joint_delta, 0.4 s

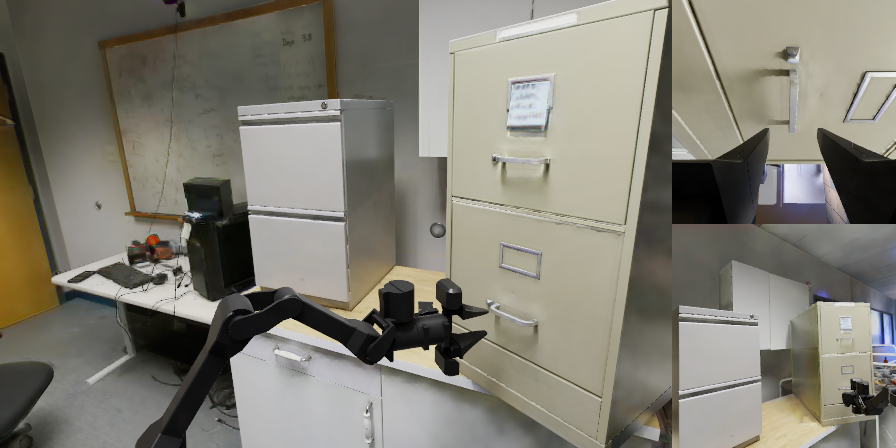R joints -36 127 88 39 10 -90, 503 -402 218, 69 -72 -1, 0 -1 100, 44. Camera -244 -559 626, 81 53 -25, 54 -84 -5

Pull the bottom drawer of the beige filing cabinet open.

R489604683426489498499
